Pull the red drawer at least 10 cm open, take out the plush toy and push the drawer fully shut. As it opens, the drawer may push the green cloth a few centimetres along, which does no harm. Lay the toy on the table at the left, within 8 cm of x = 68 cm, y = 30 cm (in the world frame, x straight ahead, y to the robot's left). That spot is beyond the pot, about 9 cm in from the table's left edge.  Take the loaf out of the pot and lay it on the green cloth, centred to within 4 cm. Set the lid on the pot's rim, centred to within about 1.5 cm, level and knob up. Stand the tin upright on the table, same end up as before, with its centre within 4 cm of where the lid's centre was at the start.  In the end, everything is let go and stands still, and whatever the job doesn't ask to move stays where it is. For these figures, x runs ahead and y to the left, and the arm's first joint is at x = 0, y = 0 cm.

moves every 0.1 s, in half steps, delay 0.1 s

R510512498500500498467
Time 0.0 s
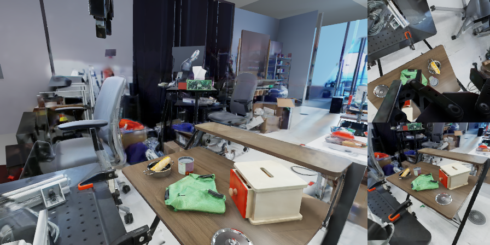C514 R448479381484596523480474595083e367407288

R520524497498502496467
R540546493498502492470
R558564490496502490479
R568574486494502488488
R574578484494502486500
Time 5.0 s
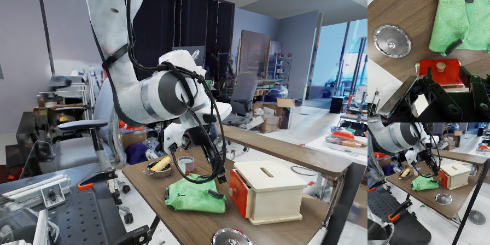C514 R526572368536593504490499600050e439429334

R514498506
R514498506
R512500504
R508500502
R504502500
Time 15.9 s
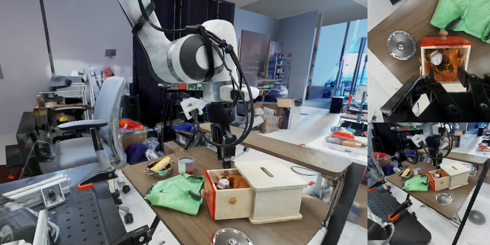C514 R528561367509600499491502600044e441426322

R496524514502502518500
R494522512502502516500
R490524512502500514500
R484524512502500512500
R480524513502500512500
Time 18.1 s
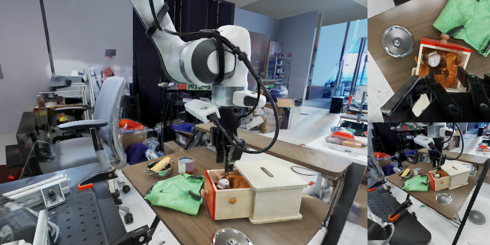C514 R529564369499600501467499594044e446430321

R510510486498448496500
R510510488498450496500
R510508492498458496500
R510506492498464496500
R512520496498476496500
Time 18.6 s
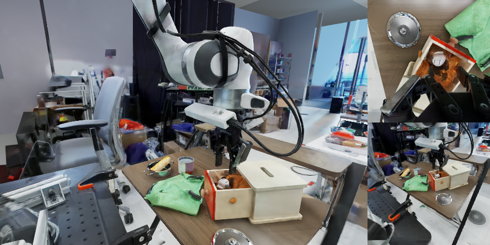C514 R529566367498600501441498581044e447431318

R512536498498486496500
R512556502498492496500
R512568504498494496500
R514570506498496494500
R514564504500496492500
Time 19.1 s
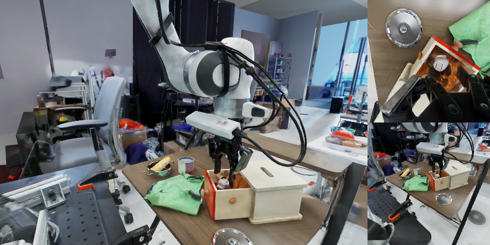C514 R529571367497600501435498576044e450434318

R514550502498498492500
R512538500498498492500
R514522500498498492500
R514512500498498490500
R514506500498498490500
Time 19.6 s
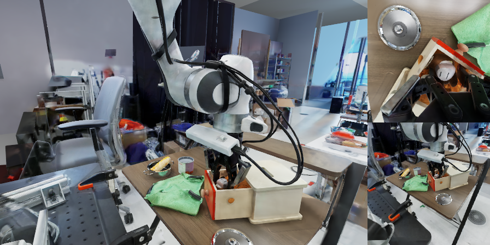C514 R528580367496600501435496576044e454439319

R512504500498498490500
R512504500498498490500
R512504500498498490500
R506504500498500494500
hold
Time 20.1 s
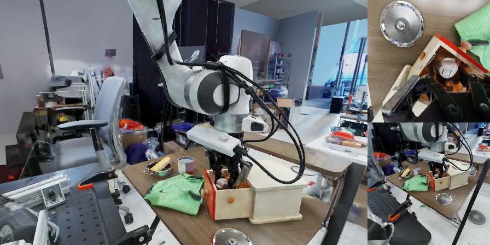C514 R530580367499600501434498575044e454439320

R498502498498502498460
R498500498500502498460
R498500498500502500460
R496498498500502500469
R496498496500500500478
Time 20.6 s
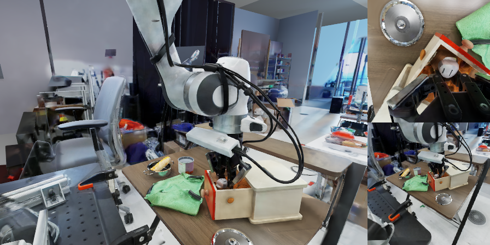C514 R530581367500600500434500575020e454440320

R496498498500500500482
R498498498500500500482
R498496498500500500483
R498496498
R498496498
R498496498
R498496498
R496484498
R496472496
R492444496
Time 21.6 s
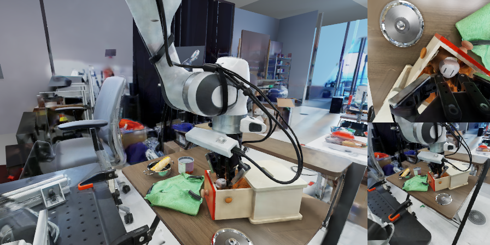C514 R530581367500600500434500575018e453439320

R490418494
R488408496
R486406496
R488426500500500508490
R490448504502500508490
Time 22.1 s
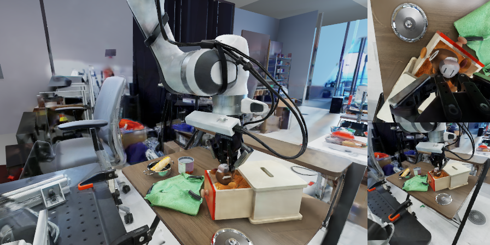C514 R531568366504600499434503575018e448432319

R490472504502500508490
R488488504502500508490
R488496504502500510490
R488498504502500510490
R488498506504500508490
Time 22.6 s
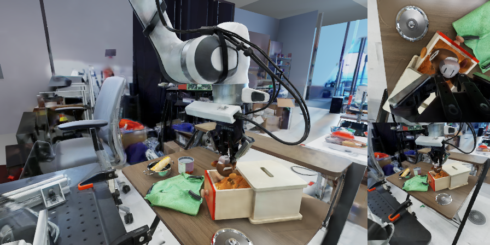C514 R531563366503600498434503575017e446429318

R490496506504500508490
R494496506504498506490
R498496504
R502496502
R504498502
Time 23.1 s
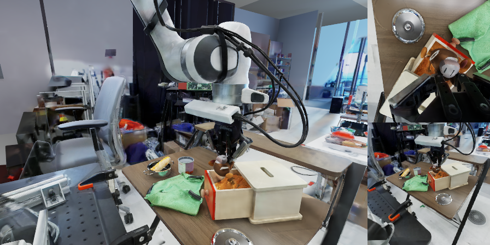C514 R529563367500600500434500576018e446429317

R504498502
hold
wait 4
R496504514
R491506526
R481508553
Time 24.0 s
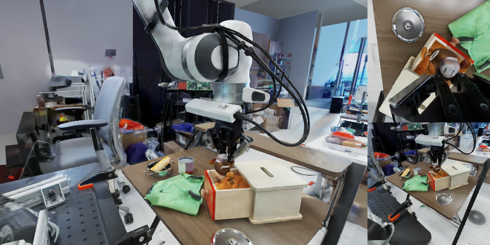C514 R529562367500600501434500575017e446429318

R472512575
R472514581
R470516587498506500490
R472520589498506500490
R474520591498506500490
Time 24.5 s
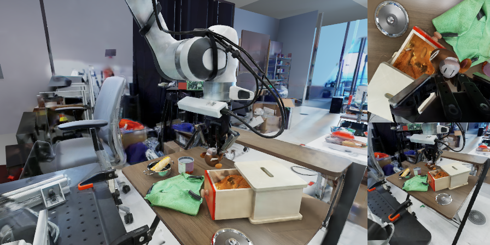C514 R524562380500600501432499573017e445429322

R486520566498506500490
R486520566498506498490
R486520570498506498490
R480522583496506498490
R486520564496506498490
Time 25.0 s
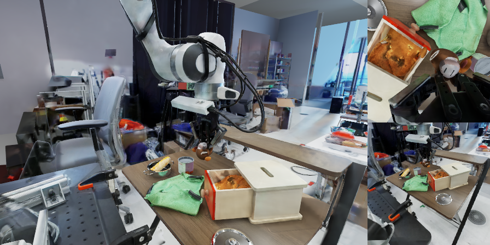C514 R518563394499600502432498574017e445432328

R484522568496506498490
R486522570496506498490
R482522580496506496490
R490520564496504496490
R488522568496504496490
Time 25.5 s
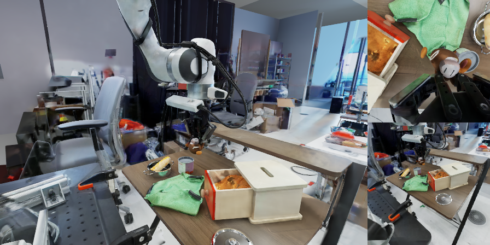C514 R512565407498600502433497574017e444435334

R488524570496504496490
R486524580496506496490
R492522562496504496490
R490524568496504494490
R488524572496504494490
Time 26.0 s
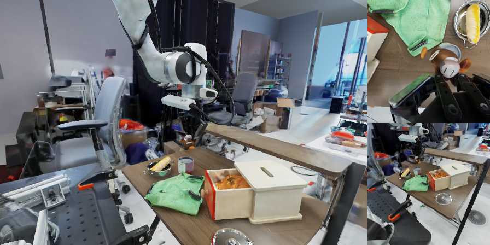C514 R507566420497600502433497574017e444439340

R484524582496506494490
R492524562494506494490
R492524566494504494490
R494526572494504494490
R490528582496504492490
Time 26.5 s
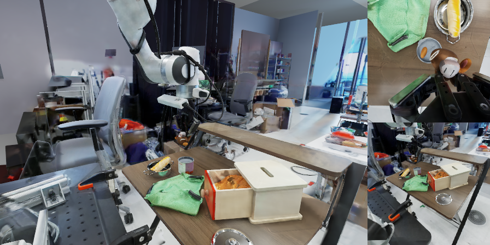C514 R502567432497600502433496574017e443443346

R498526564496504492490
R498544560494504492490
R500562558494506492490
R500574562494506492490
R503590548496504492490
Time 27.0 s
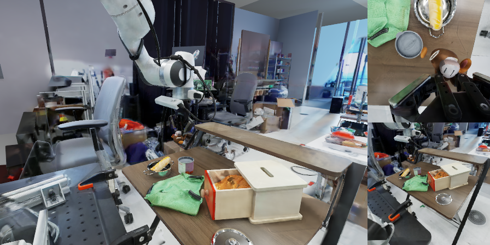C514 R497570445496600502433496574017e442451353

R511596532496504490490
R516592518496504490490
R522578513498504490490
R522566513498504488490
R522556515500504488490
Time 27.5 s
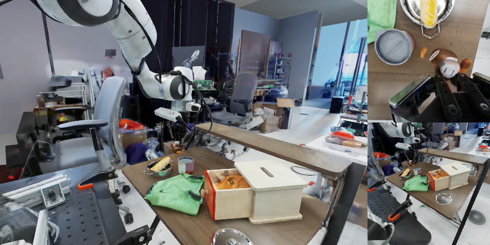C514 R495584448495600500433496574017e442462358

R520548515500504488490
R518544516500504488490
R518540514500504488490
R516536514500502488490
R516534512500502488490
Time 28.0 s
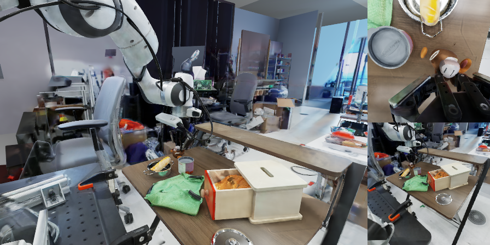C514 R496589449494600500433497575017e443467359

R516536512500502488490
R516536512500502488490
R516532512500502488490
R516528512500502488490
R516522512500502488490
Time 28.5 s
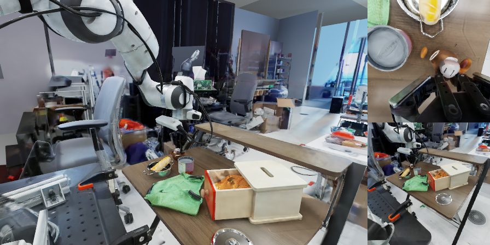C514 R496592449494600500434496575017e443469360

R516520510500502488490
R516518510500502488490
R514518508500502488490
R510518508500502490490
R506514506500502492490
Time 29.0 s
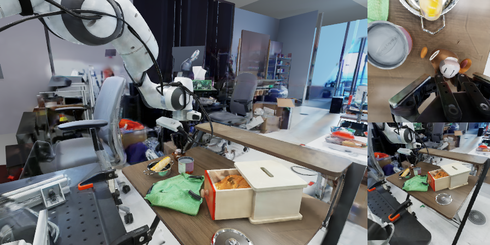C514 R497593450497600500434499575017e443471361

R504506504
R504502502
hold
hold
hold
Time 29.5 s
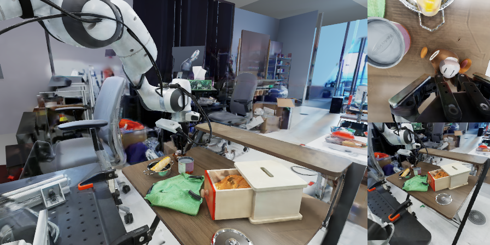C514 R498594451500600499434501575017e442472362

hold
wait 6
R498498498500500502533
R498498498500500502533
R498496498500500502532
R498494498500500502524
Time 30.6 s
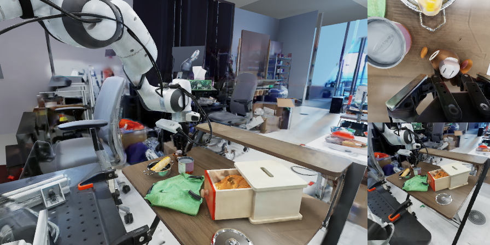C514 R498595450500600499434501575031e442472362

R498478500500500502515
R496464502500500502506
R496428490502502500500
R495392476502504498500
R495396444502510496500
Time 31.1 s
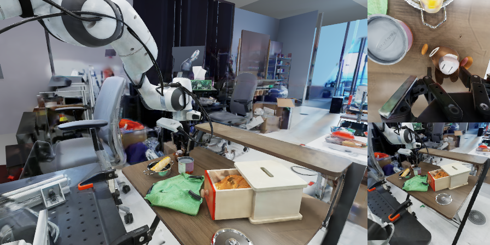C514 R500592451501600500435501576050e442470361

R490412414504514492500
R487436388504518490500
R479460401500514494500
R477470395500514494500
R479474395502516492500
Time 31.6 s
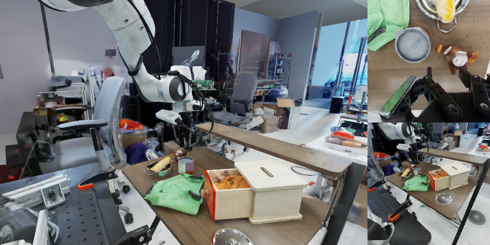C514 R502581441507600504441501581050e441454355

R483474386504518488500
R484474404502514490500
R483472400502516490500
R483470398502518490500
R487470388504520488500
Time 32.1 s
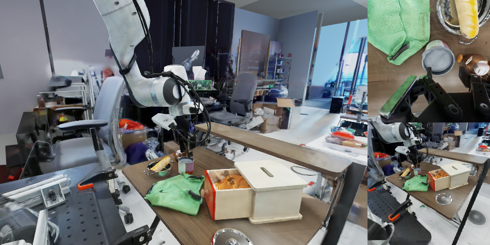C514 R503581426513599505450502586050e439444350

R484472408502514490500
R482470408502516490500
R482470406504518490500
R485470396504520488500
R484472414504514490500
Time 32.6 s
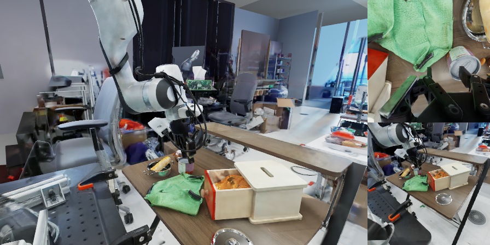C514 R505581411521598506459503591050e436437347

R484472412504516490500
R484470408506518490500
R485472398506520488500
R482472418504516492500
R482474416504516492500
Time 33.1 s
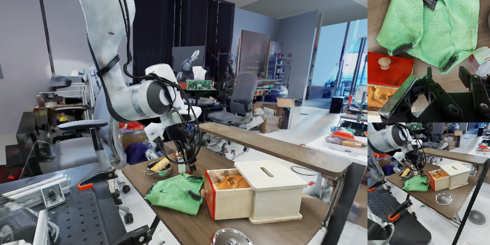C514 R506580395529595506469503595050e432433347

R484472414506518492500
R487472402506520490500
R484476422506516492500
R484480420506516492500
R488486418508518492500
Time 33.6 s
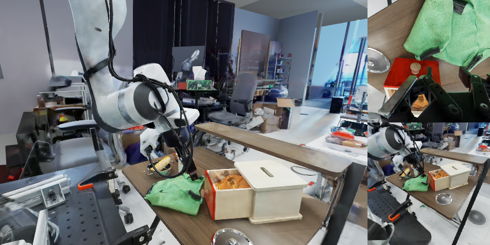C514 R507579382535593505478503597050e428431349

R494492406508522490500
R508520426506518492500
R523550449504514494500
R527560473502510496500
R552552489502508496500
